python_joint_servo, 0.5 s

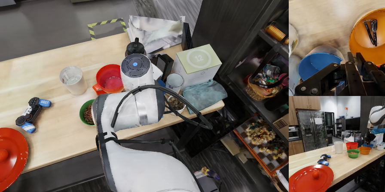R joints -16 -33 10 -151 4 132 9, 417 -48 91, 19 -8 -98, 31 95 -1, 12. Camera 96 49 773, 43 -16 -89, -33 -94 1
arm.servo_j([-0.274, -0.567, 0.178, -2.639, 0.067, 2.296, 0.160])
arm.gripper.move(0.012)

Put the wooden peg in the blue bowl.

arm.servo_j([-0.424, -0.433, 0.218, -2.628, -0.029, 2.517, 0.413])
arm.gripper.move(0.000)
